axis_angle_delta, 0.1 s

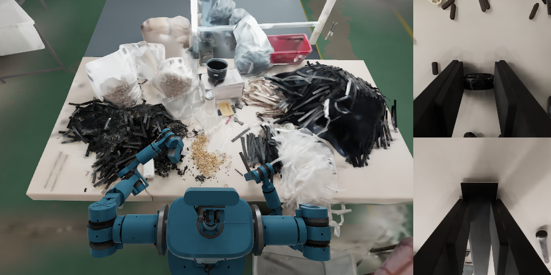R 397 -278 15, 25 9 -96, -34 94 0, 15. L 513 175 14, -5 -20 -98, -98 21 0, 22. Camera -148 22 1396, 51 -1 -86, 1 -100 1

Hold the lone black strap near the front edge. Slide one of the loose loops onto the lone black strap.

right position: 0.0 0.1 0.6; gripper: 0.8
left position: 0.0 0.0 0.4; rotation: 0.69 -0.40 -0.60 0.1; gripper: 1.4
